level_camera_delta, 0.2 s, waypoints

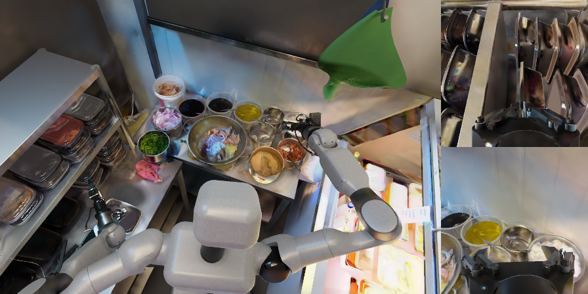R 374 975 786, -15 58 80, 98 1 18, 88. L -575 1092 503, -54 -4 84, -3 100 3, 7. Camera 1276, 2 84 54, 100 -3 0

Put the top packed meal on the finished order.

L528505478499505499493
